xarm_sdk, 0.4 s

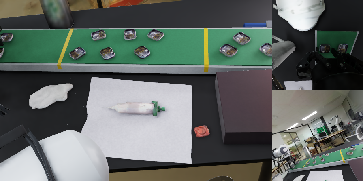R 610 403 66, -1 0 -100, 100 -3 -1, 61. Camera -123 -204 748, 63 14 -76, 9 -99 -11
arm.set_servo_cartesian([610.0, 402.6, 65.6, -179.7, -0.1, 88.4])
arm.set_gripper_position(590)

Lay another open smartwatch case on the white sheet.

arm.set_servo_cartesian([612.3, 386.1, 98.4, -179.7, -0.1, 88.2])
arm.set_gripper_position(591)
